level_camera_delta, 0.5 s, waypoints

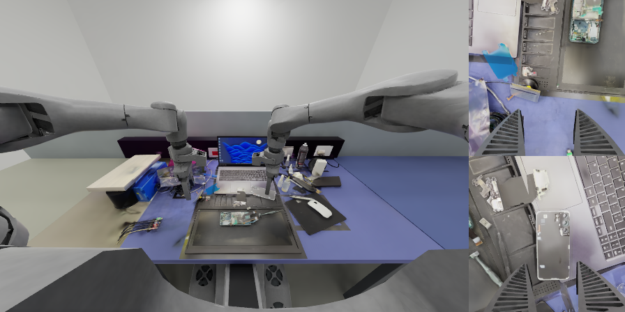R 181 503 528, 3 100 9, 30 -10 95, 73. L -209 456 454, 0 100 1, 9 1 -100, 80. Base. Camera 573, 0 51 86, 100 0 0

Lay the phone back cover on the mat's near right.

R496515510 L500500501499499500502 B500500500
